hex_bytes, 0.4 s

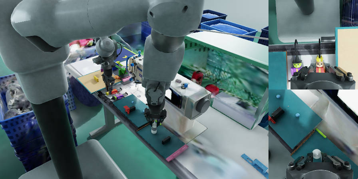R 92 661 653, 4 97 25, 99 -1 -13, 21. L -146 694 958, -2 100 -2, -58 0 81, 21. Camera 711, 0 58 82, 100 0 0

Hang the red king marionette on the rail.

817807797800800800D848067D579F800800800D6A
